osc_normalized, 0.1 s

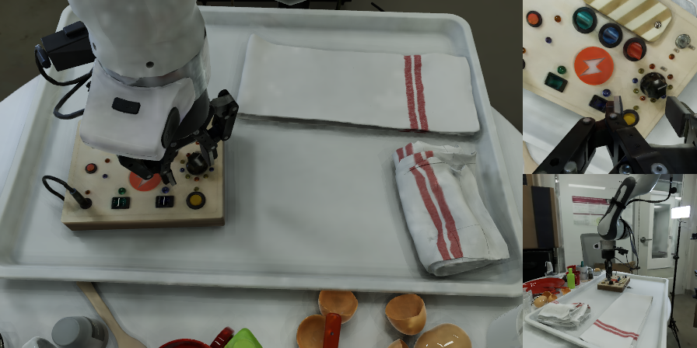R 632 -157 68, -1 1 -100, -51 86 1, 48. Camera 885 -80 534, -46 2 -89, 1 100 2

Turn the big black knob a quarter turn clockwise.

[-0.003, 0.003, -0.013, -0.003, 0.004, 0.003, -0.09]
